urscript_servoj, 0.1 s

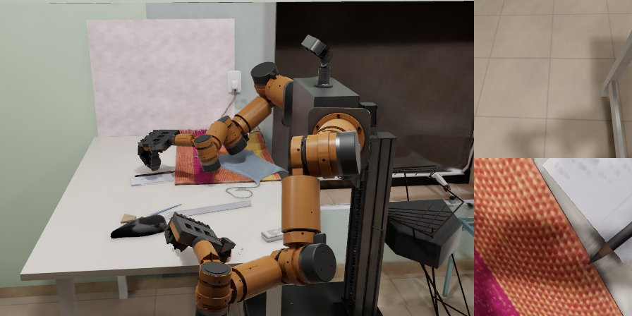R joints 157 -102 18 40 -16 -108 -91, 585 -272 40, -3 0 -100, -28 96 1, 31, tips -97 -79 144, -91 -106 144, -67 -124 145, -37 -90 42, -19 -109 35. L joints -82 -58 -152 70 -117 -118 -68, 440 508 24, 27 0 -96, 67 -72 19, 151, tips -94 46 167, -183 208 115, -160 232 110, -37 91 43, -19 109 34. Camera 435 1773 820, -10 -93 -34, -99 11 0
servoj([2.7347, -1.7734, 0.3177, 0.6896, -0.2871, -1.8881, -1.5822]) # right
rq_move(203) # right
set_thumb([-0.097, -0.079, 0.144]) # right
set_index([-0.091, -0.106, 0.144]) # right
set_middle([-0.067, -0.124, 0.145]) # right
set_ring([-0.037, -0.090, 0.042]) # right
set_little([-0.019, -0.109, 0.035]) # right
servoj([-1.4305, -1.0174, -2.6586, 1.2192, -2.0337, -2.0602, -1.1878]) # left
rq_move(0) # left
set_thumb([-0.094, 0.046, 0.167]) # left
set_index([-0.183, 0.208, 0.115]) # left
set_middle([-0.160, 0.232, 0.110]) # left
set_ring([-0.037, 0.091, 0.043]) # left
set_little([-0.019, 0.109, 0.034]) # left

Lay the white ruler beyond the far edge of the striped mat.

servoj([2.7514, -1.7638, 0.3282, 0.7205, -0.2899, -1.9082, -1.6057]) # right
rq_move(204) # right
set_thumb([-0.097, -0.080, 0.143]) # right
set_index([-0.091, -0.107, 0.144]) # right
set_ring([-0.038, -0.091, 0.042]) # right
set_little([-0.019, -0.109, 0.034]) # right
set_index([-0.183, 0.207, 0.116]) # left
set_middle([-0.159, 0.231, 0.111]) # left
set_ring([-0.037, 0.091, 0.042]) # left
